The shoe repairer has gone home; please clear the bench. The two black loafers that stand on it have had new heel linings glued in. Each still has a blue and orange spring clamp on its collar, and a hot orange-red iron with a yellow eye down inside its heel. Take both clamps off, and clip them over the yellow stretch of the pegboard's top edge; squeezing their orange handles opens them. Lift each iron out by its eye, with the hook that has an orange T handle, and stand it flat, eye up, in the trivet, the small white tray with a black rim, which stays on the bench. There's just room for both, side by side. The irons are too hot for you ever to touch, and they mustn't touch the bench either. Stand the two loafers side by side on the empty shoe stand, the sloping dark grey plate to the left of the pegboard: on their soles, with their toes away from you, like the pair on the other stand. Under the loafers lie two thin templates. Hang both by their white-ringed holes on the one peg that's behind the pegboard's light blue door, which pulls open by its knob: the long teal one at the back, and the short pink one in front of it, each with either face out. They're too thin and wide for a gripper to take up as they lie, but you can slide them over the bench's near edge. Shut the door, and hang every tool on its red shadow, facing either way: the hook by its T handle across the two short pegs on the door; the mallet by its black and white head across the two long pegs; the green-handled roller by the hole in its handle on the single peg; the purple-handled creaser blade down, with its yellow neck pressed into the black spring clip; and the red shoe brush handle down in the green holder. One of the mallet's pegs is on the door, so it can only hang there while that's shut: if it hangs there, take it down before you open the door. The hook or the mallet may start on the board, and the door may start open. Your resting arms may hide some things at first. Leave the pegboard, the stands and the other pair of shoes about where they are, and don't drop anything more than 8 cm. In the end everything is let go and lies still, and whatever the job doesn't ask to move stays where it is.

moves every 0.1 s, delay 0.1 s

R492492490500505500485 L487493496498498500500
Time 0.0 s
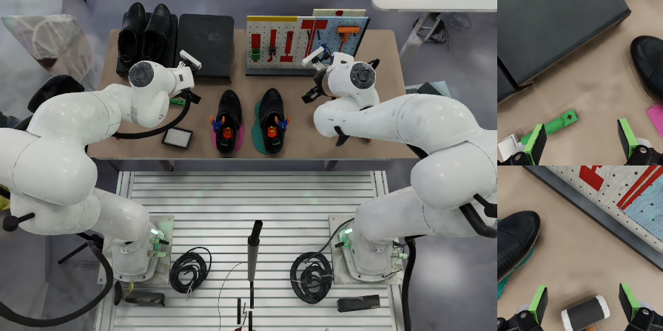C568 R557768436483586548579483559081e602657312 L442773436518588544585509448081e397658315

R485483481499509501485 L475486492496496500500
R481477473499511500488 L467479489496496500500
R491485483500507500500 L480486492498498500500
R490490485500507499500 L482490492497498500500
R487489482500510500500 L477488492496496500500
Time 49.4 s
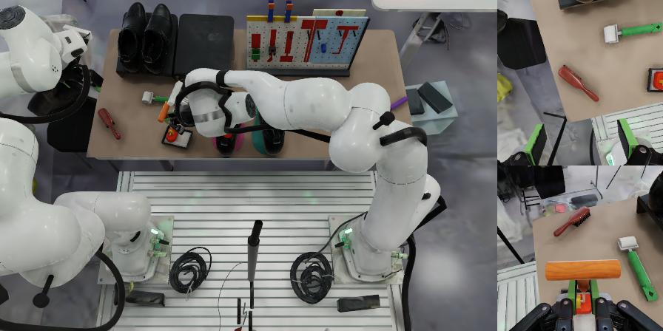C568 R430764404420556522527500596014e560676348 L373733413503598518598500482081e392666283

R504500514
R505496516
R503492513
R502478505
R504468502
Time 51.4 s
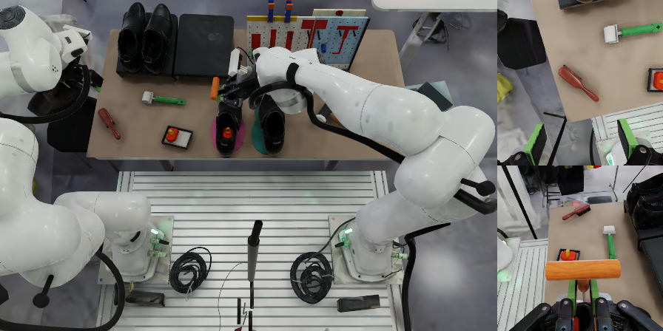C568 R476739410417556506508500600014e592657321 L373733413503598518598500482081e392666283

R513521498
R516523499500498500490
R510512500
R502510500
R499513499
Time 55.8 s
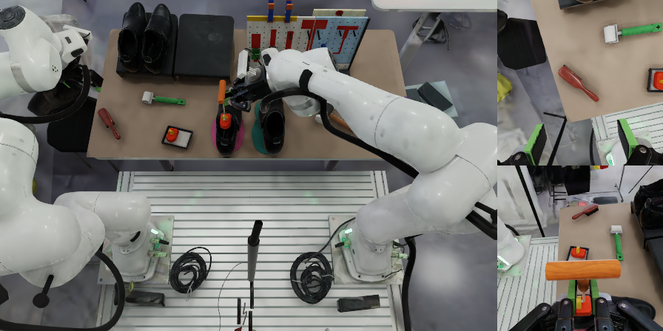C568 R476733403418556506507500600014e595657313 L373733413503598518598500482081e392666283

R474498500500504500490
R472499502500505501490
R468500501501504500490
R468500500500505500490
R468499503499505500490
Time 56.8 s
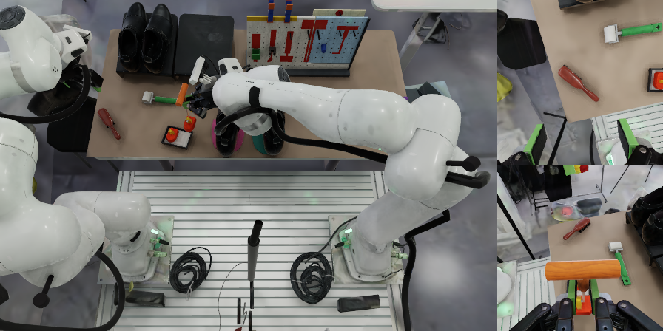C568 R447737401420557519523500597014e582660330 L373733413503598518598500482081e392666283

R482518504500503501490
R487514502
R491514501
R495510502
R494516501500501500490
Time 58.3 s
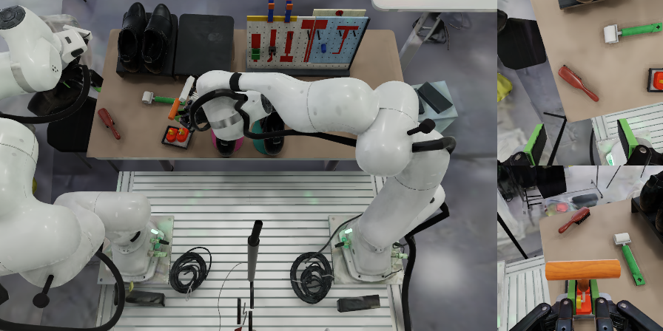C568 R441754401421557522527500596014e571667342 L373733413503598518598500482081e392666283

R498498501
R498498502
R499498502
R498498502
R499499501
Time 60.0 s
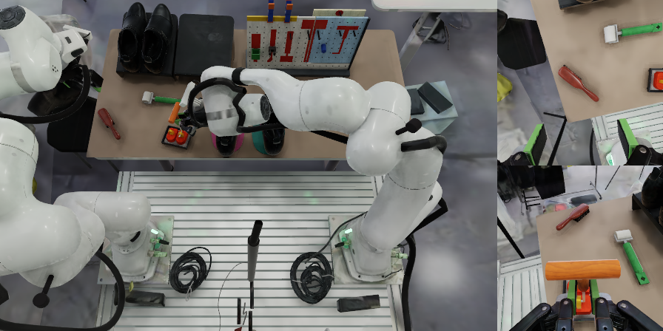C568 R440761402420556523527500596014e567669344 L373733413503598518598500482081e392666283

R500507500
R500509500
R500508500
R501504501
hold
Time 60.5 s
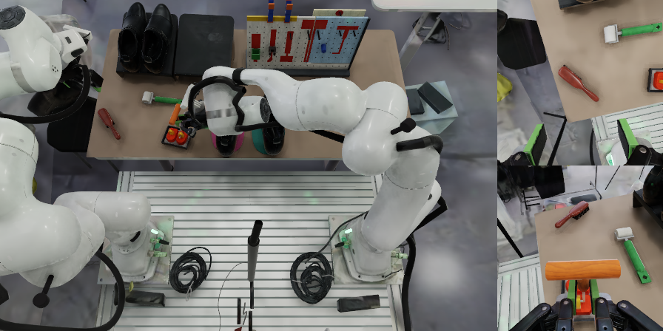C568 R439763402420556523527500596014e566670344 L373733413503598518598500482081e392666283

hold
hold
R503501506
R505501512
R505498515
R504497513
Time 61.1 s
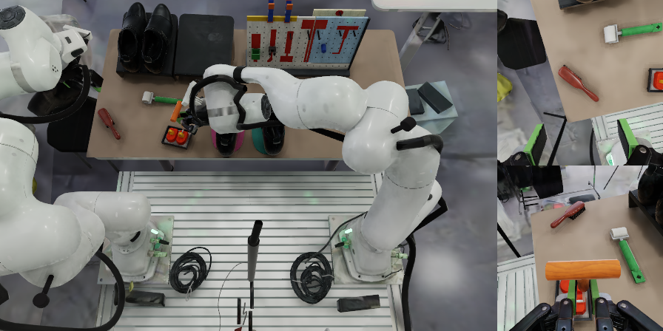C568 R441763406420555523528499596014e567670345 L373733413503598518598500482081e392666283

R503483507
R502472502
R514462501499503500490
R525463503499506500490
R539467508499509501490
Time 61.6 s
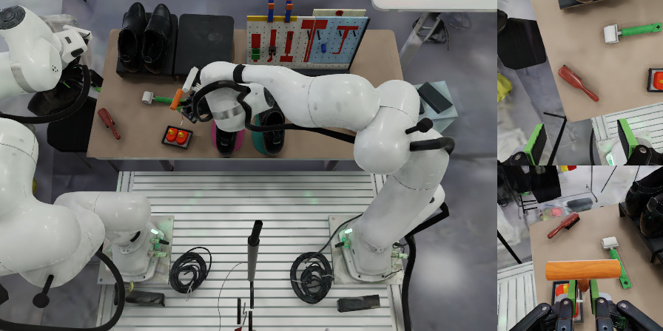C568 R446748410421555527532500595014e574666341 L373733413503598518598500482081e392666283

R542468509498511502490
R540476508498511501490
R534482508499509501490
R530488508499508500490
R520492506500505500490
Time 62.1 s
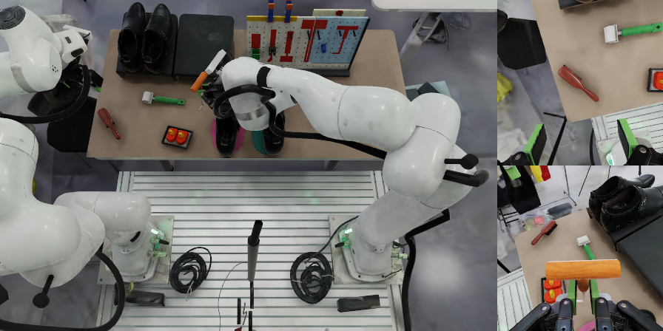C568 R464736415425554539549504587014e584659327 L373733413503598518598500482081e392666283

R521491506500505500490
R526492508499507501490
R535489513500508501490
R521493505500504500490
R520495505499505500490
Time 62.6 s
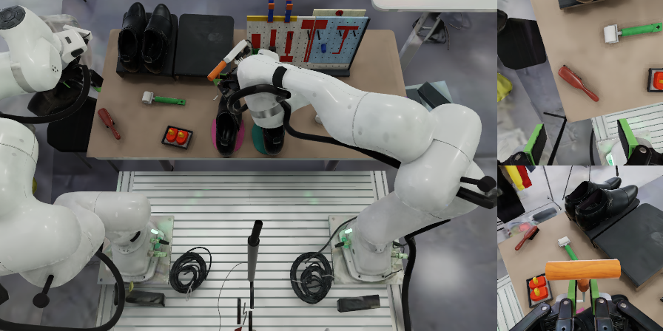C568 R477730420429553547558504582014e589658320 L373733413503598518598500482081e392666283

R526494509499507500490
R536490512500509500490
R522494505500505500490
R521498506500505500490
R527497510499507500490
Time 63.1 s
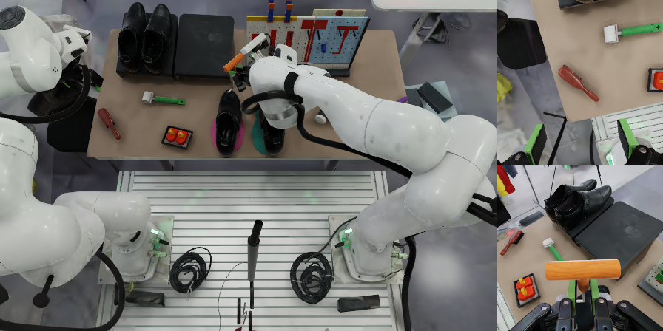C568 R488727425435553555567506574014e594657314 L373733413503598518598500482081e392666283

R536494513500509500490
R521496504500505500490
R521499505500505500490
R529499511500507500490
R538497513500509499490
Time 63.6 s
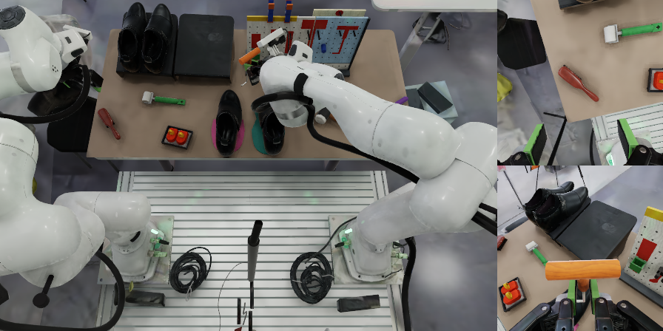C568 R503725431443553563576506564014e596657311 L373733413503598518598500482081e392666283

R522498505500505499490
R520501505500505499490
R528501509500508500490
R537499513500509500490
R522500505500505499490
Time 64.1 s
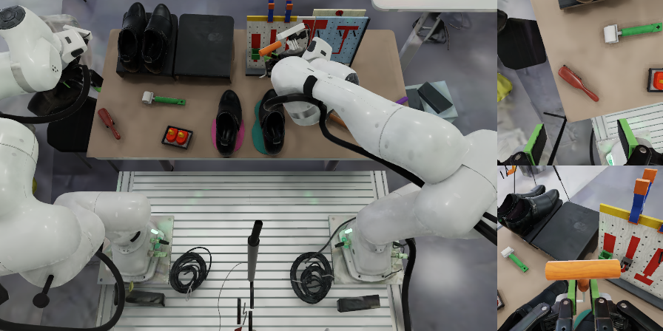C568 R518724436452553570584506554014e598657307 L373733413503598518598500482081e392666283

R521502505500505499490
R527504509499507499490
R537503513500509499490
R522502506500505499490
R520503504500505499490
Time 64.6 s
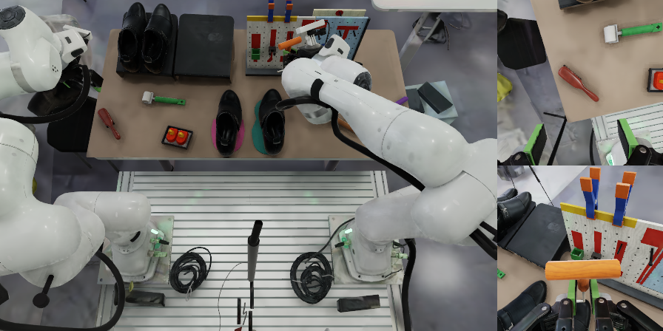C568 R531725441460553575590505544014e598658304 L373733413503598518598500482081e392666283

R528504508500508499490
R537506512500509499490
R520504506500505499490
R520505507500505499490
R526507509500508499490
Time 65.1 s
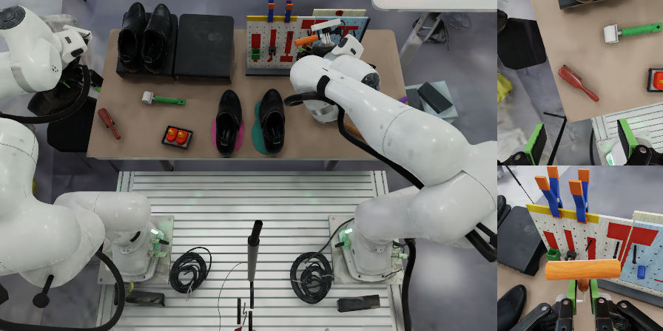C568 R543727445469554579594505534014e598658305 L373733413503598518598500482081e392666283

R536510513499510499490
R521506508499505499490
R519506508500505499490
R525508510500507499490
R534513513500509498490
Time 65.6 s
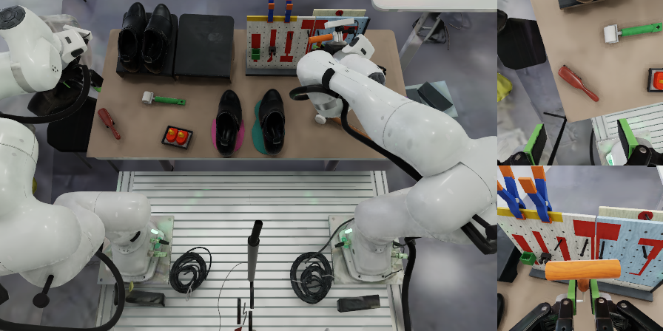C568 R558731451482555582598503520014e598657309 L373733413503598518598500482081e392666283

R520509508500505499490
R517508507500504499490
R523510509500506499490
R532514514500508498490
R518511509500505499490
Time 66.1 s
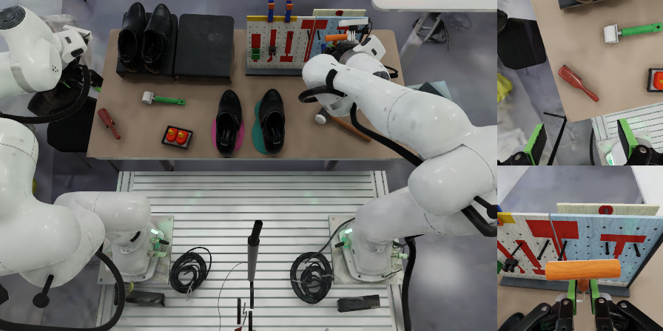C568 R572737456493556583600501508014e600657315 L373733413503598518598500482081e392666283

R512506506500504499490
R514505506500504499490
R516508507500504499490
R511507507500503499490
R508505504
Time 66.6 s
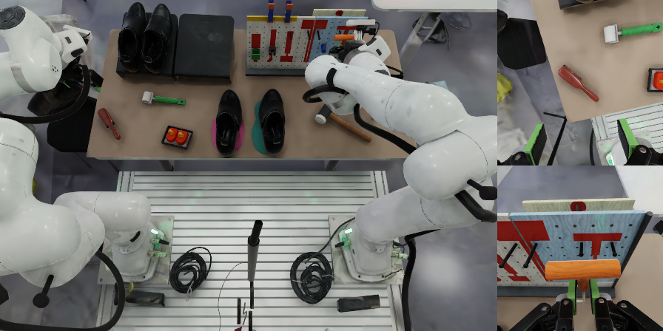C568 R578740460499556583600500502014e599657321 L373733413503598518598500482081e392666283

R506503503500502500490
R507503503
R506504503500502499490
R506503504e494501503
R506504503500502499490
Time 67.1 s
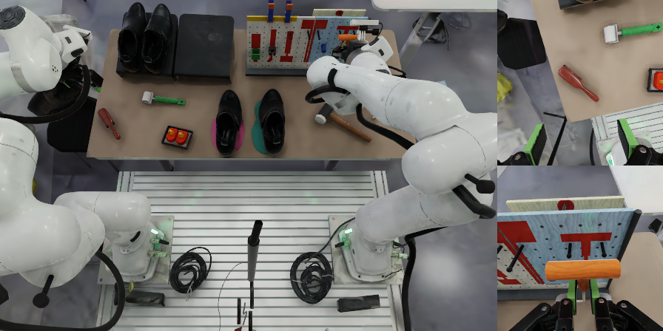C568 R582742461501556583600500499014e599657323 L373733413503598518598500482081e392666283

R503502502
hold
hold
hold
hold
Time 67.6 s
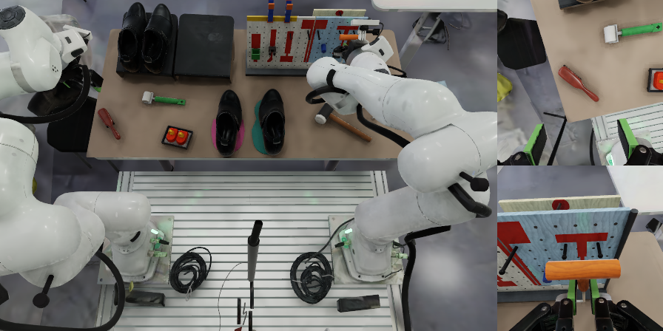C568 R582742462502556583600500498014e597657325 L373733413503598518598500482081e392666283

R500501508
R501502516
R502503521
R502503519499500501490
R499501511
R500500509
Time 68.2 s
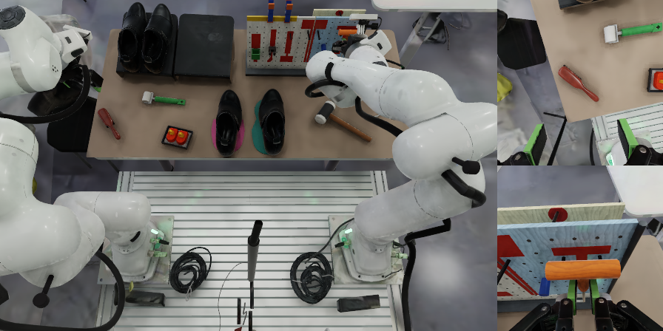C568 R582743469502557582600500498014e596658331 L373733413503598518598500482081e392666283

R501503508
R501504509
R500502509
R500503506
R500506504
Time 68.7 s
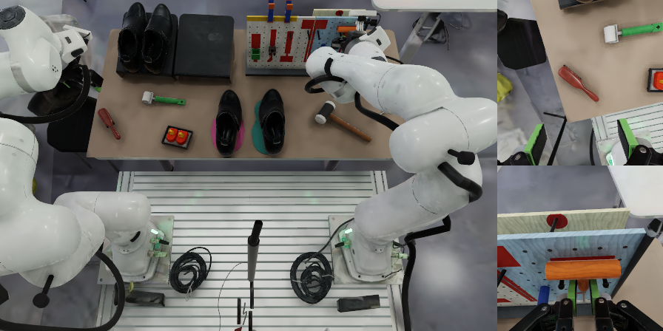C568 R582744473502557582600500498014e595659334 L373733413503598518598500482081e392666283

R501508503
R501504501
hold
hold
hold
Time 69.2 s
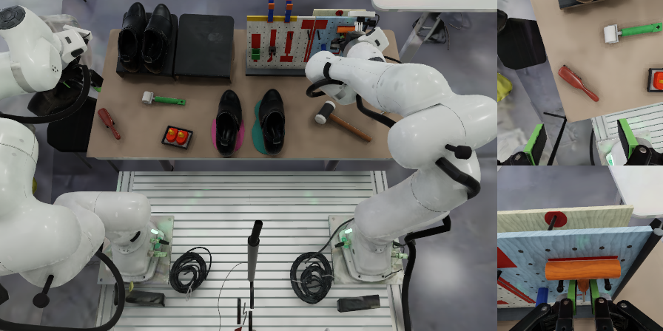C568 R582746473502557582600500498014e595659336 L373733413503598518598500482081e392666283

R501500499499499500514 L515503498500500500460
R501500499499499500511 L530506497500499500460
R500500499499499500511 L540507496500499499460
R500500499500500500510 L525504497500499499467
L522504497500499499475
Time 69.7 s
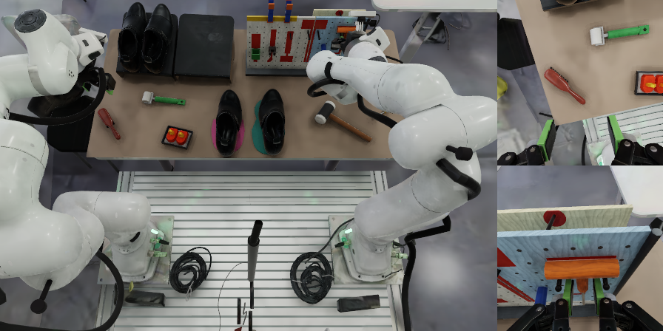C568 R583747473501558582600500498025e596659335 L386735412504598518599499483052e393667281

L529506497500499499484
L539508496500499499492
L525505497
R500494492 L523504497
R499488484 L529505496501498499500
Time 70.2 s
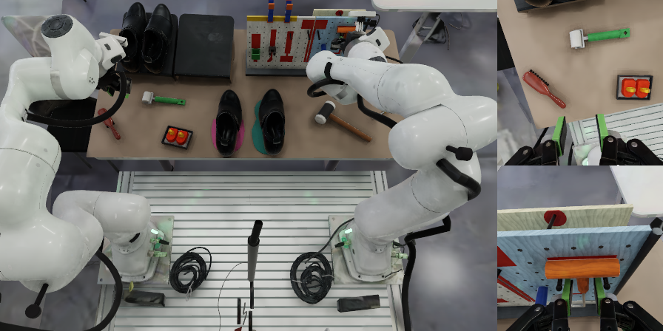C568 R583746473501557582600500498025e596659333 L398738410505598518599498485036e393667280

R499485478 L539508496
R498490485 L525505497
R501492490499497501500 L523504497
R501489490498494502500 L529505497500499499500
R502484485499493503500 L539508496500498499500
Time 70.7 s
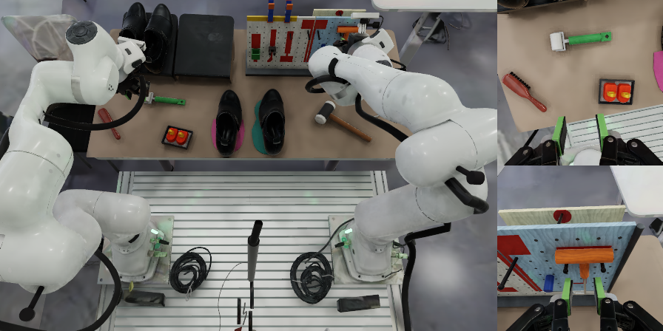C568 R582740465497558581600501502025e597657323 L415741409505598518599498486036e393667279

R501488488499495503500 L526506498
R501494489497494502500 L523505499
R503494490495491502500 L529505498500499499500
R506487486495490503500 L539508497
R504491488497493502500 L526506498499499499500
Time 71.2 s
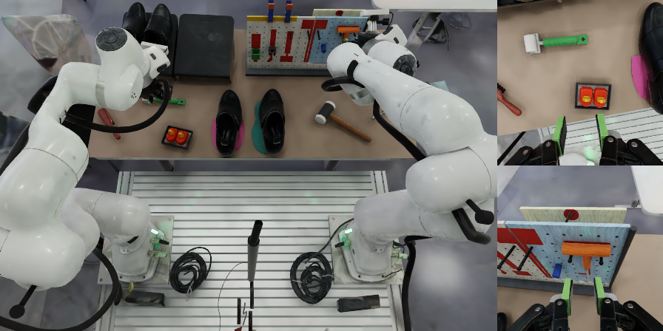C568 R584733458483562577599507516025e600657309 L431744407505598519599497488036e394666281

R505497486495494500500 L523505498
R508498481493493499500 L528504498500499499500
R512492475491492500500 L539507496500498499500
R507493481494494500500 L527505498
R509500482493496499500 L524505499
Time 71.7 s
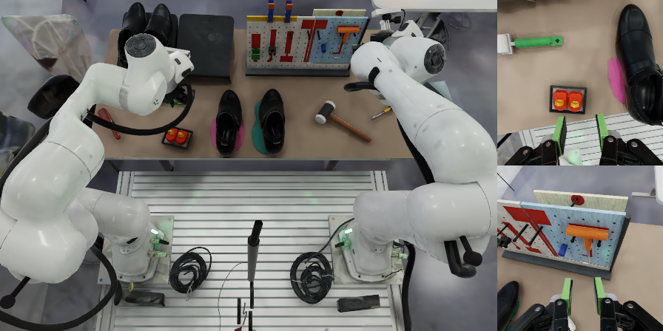C568 R587730449475569567596509527025e598660295 L445747406506598518599495490036e395664286

R514503477491497497500 L529505498
R519500468489497497500 L539508496500499499500
R512497477492498498500 L526505498
R512502480492499498500 L523504499
R515504477491499496500e497505489 L529505497500499499500
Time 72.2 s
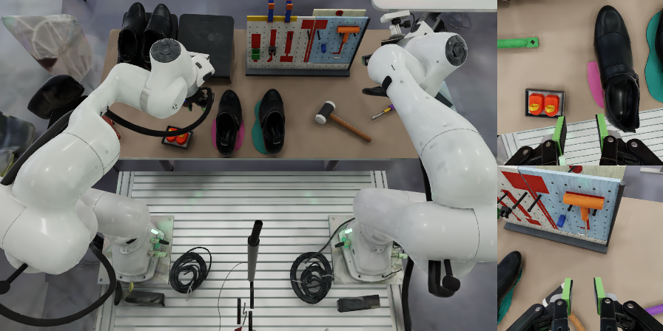C568 R594732438475580555595509530025e595663286 L458750405507598518599494491036e398662291

R520502469490500496500 L540508496
R512498478493500498500 L526506498500499499500
R513503480493501497500 L524504499500498499500
R517504477491501496500 L529504497
R521503470490502495500 L539507496499499499500
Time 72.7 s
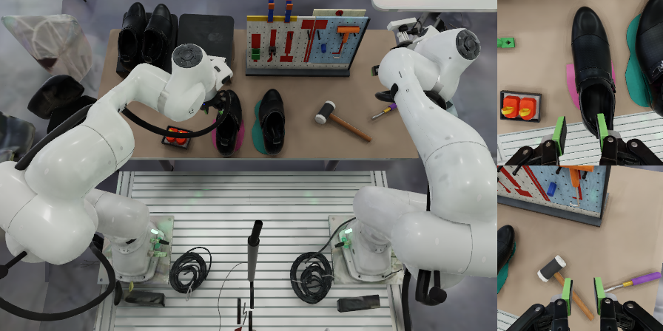C568 R602733425481589542596507528025e592666281 L474753403508598519600493493036e401660297

R513499479493502497500 L526506499
R513501480493502497500 L522505500
R516503477491502496500 L529505497501499500500
R522502470490503495500 L539507496500498500500
R514500479494503497500 L526505500
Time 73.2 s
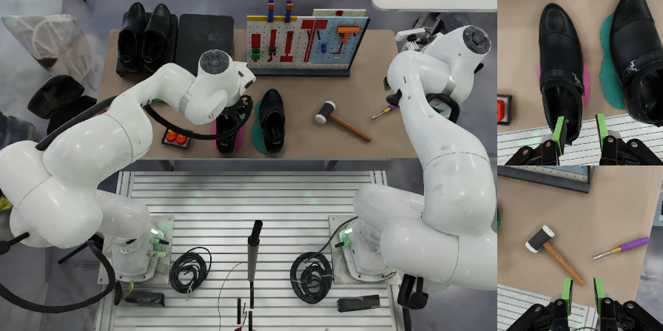C568 R611734412489595529597504523025e587669278 L490756401509598518600492495036e406659306

R513501480494503497500 L523505502
R516503476492504496500 L528505498501499499500
R520502470491504495500 L538507495
R513499480494503496500 L525505499
R505499492497501498500 L523504501499498500500
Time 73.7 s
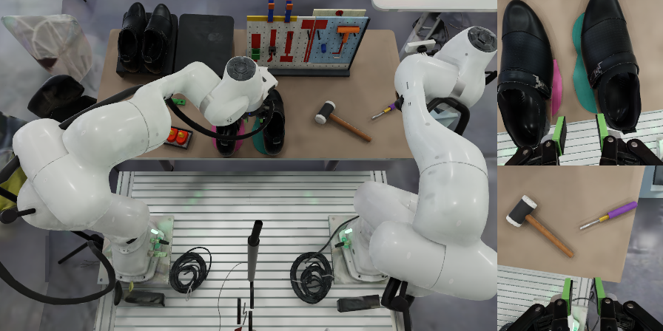C568 R619735400497598518599500517025e583671275 L504759400510598518599491496036e411659317

L529505498
L537508495500499499500
L526506499
L518504501
L518502499
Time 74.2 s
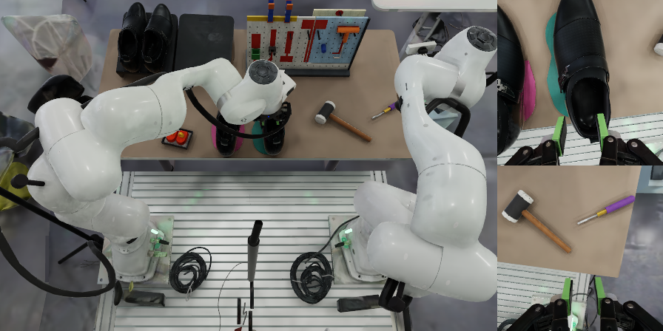C568 R619735400498599517599499517025e582671275 L517762400511598518599489498036e415660328

L520503497
L515503499500499500500
L511502500
L509501499
L508502499
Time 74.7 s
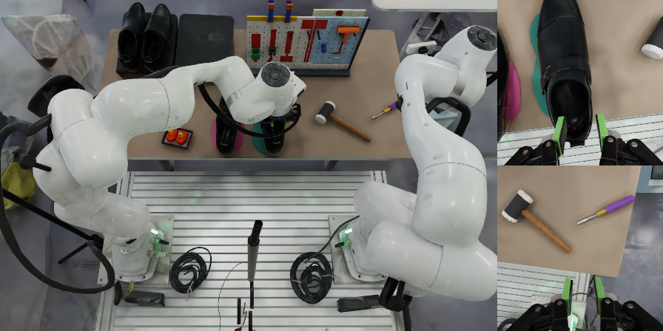C568 R619735400498599517599499517025e582671275 L524763399511598518599489499036e417662335

L507501500
L508501499
L508501499
L506501499500499500500
L503501501
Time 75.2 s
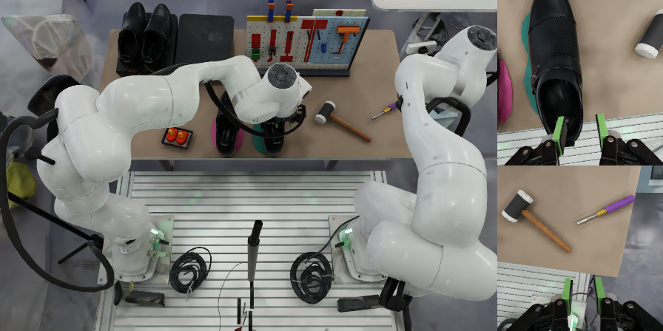C568 R619735400498599517599499517025e582671275 L528764398511598518599489499036e418663338

hold
hold
hold
L501511502
L502522503
L503527504499501499500
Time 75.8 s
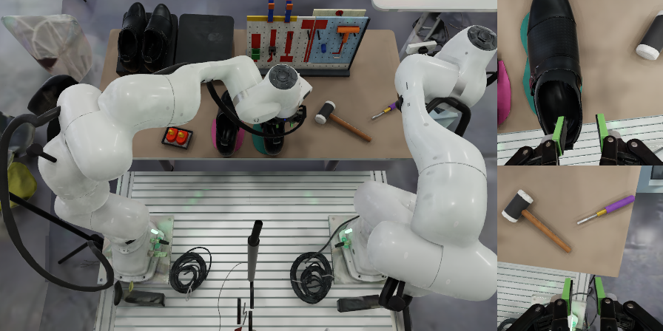C568 R619735400498599517599499517025e582671275 L528768399511598518599489499036e419664340

L503521504
L502513503
L502507500
L502507500
L500507503
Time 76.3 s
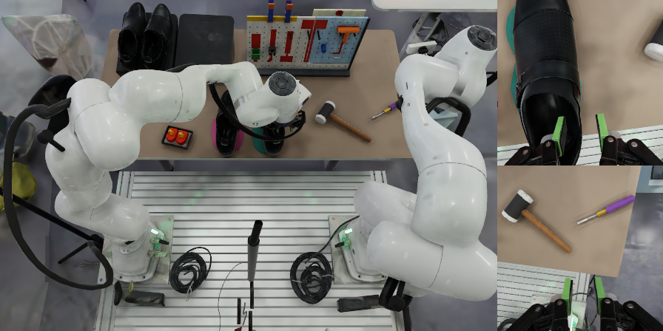C568 R619735400498599517599499517025e582671275 L529775400512598517599488499036e421666345

L501509502
L501509501
L501507501500501500500
L501506502
L501506501
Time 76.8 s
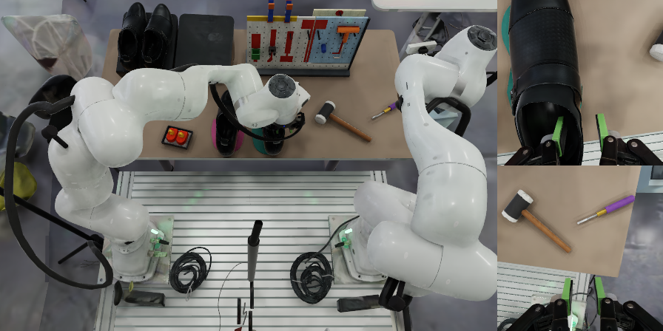C568 R619735400498599517599499517025e582671275 L529779401512598517599489498036e422667347

L501503501
hold
hold
hold
hold
L500500500501500500464
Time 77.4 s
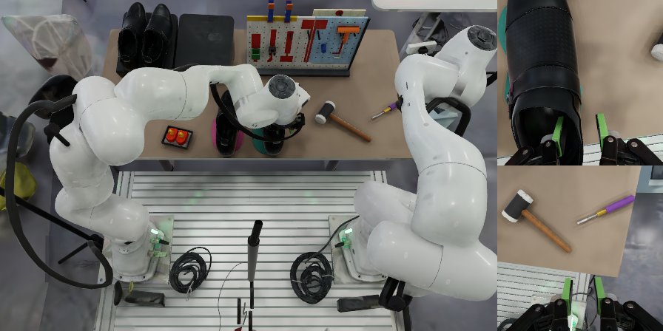C568 R619735400498599517599499517025e582671275 L529780401512598517599489498036e422668348

L500500500501500500464
L500500499500500500467
L500499500500500500476
L500499500500500500484
L500499500500500500493
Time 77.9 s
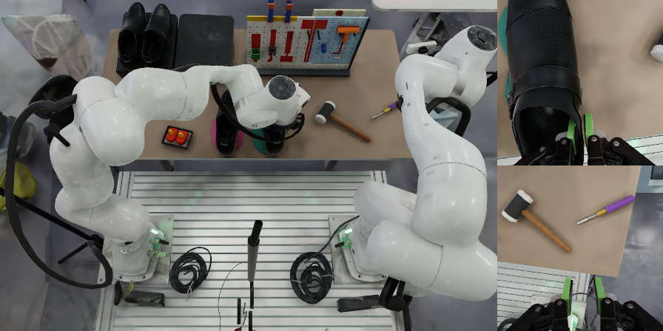C568 R619735400498599517599499517025e582671275 L529780401512598518599489498006e422668348

L500500500500500500495
L500500500500500500495
L500491500500500500495
L500483500
L500471500
L500467500
